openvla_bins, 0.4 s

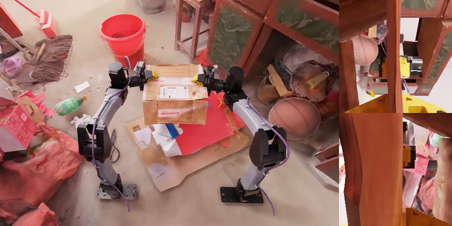R 109 -144 795, -98 -17 12, 1 55 84, 13. L -62 -170 818, 98 -18 10, -1 -55 -84, 3. Camera 966, -2 -53 -85

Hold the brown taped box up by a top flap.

128 128 128 128 128 128 32 128 128 128 128 128 128 0
